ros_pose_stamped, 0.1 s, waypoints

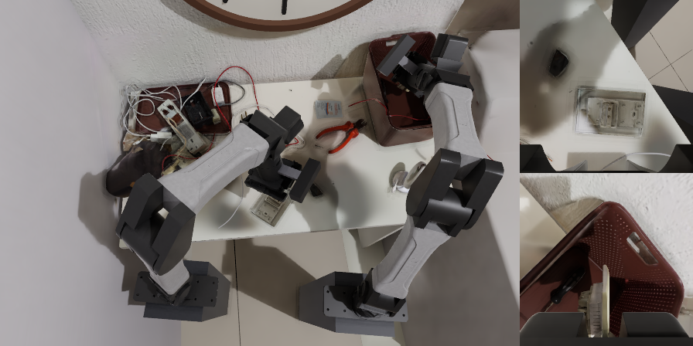R 563 -350 148, 74 4 -67, 60 -51 62, 5. L 261 37 97, -11 -23 -97, -90 43 0, 43. Camera -25 31 855, 38 2 -93, 7 -100 1
right_pose: {position: {x: 0.5631, y: -0.3495, z: 0.1476}, orientation: {x: 0.790, y: 0.461, z: 0.359, w: 0.184}}
right_gripper: {position: 0.0052}
left_pose: {position: {x: 0.2612, y: 0.0368, z: 0.0967}, orientation: {x: 0.528, y: -0.839, z: 0.070, w: 0.110}}
left_gripper: {position: 0.0429}

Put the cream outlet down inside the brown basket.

right_pose: {position: {x: 0.5570, y: -0.3431, z: 0.1075}, orientation: {x: 0.807, y: 0.463, z: 0.333, w: 0.156}}
right_gripper: {position: 0.0000}
left_pose: {position: {x: 0.2601, y: 0.0362, z: 0.0873}, orientation: {x: 0.521, y: -0.845, z: 0.057, w: 0.112}}
left_gripper: {position: 0.0422}
